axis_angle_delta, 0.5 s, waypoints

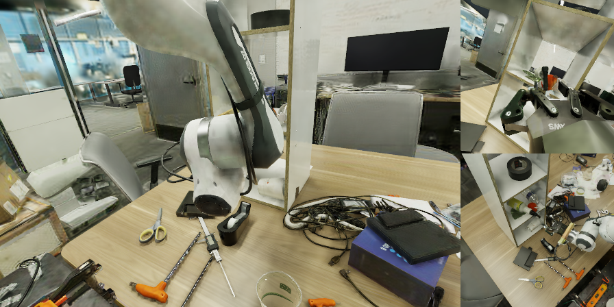R 680 8 359, 93 36 13, 28 -87 41, 54. Camera 118 -332 563, 74 54 -41, 56 -83 -7

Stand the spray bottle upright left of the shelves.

position: 5.9 2.5 1.2; rotation: -0.76 -0.61 0.23 3.5; gripper: 5.4
